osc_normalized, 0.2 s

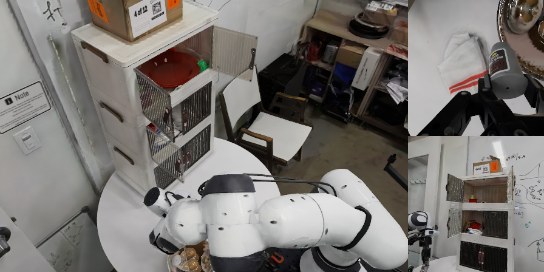R 453 112 172, -22 -41 -89, 38 80 -46, 41. Camera 5 539 1357, 48 -50 -72, -72 -69 0

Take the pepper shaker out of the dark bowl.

[-0.086, -0.101, -0.021, 0.051, -0.005, -0.081, 0.98]
